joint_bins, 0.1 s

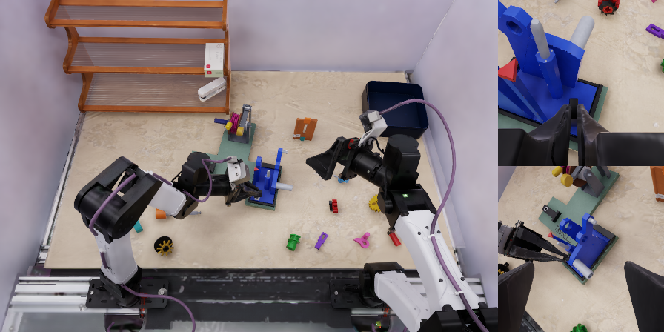R joints 3 52 38 -7 -36 18, 282 -178 222, 71 63 -31, 45 -74 -50, 89. L joints -34 106 34 53 46 15, 267 -17 62, 14 -96 -24, -99 -14 0, 8. Camera -154 12 966, 48 -1 -88, 0 -100 1

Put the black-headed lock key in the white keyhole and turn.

128 128 128 128 128 128 255 130 130 133 118 136 135 0
